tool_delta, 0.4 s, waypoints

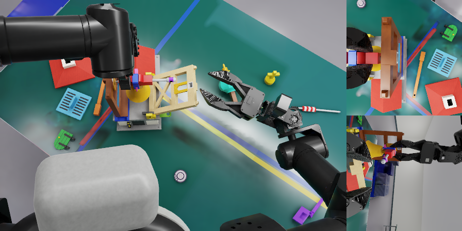R 96 893 370, -89 -9 45, 45 -6 89, 49. L -130 878 370, -3 100 0, -4 0 100, 22. Camera 1114, 0 96 29, 100 0 0

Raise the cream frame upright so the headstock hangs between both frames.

R462503497521497506501 L499499500500499500478
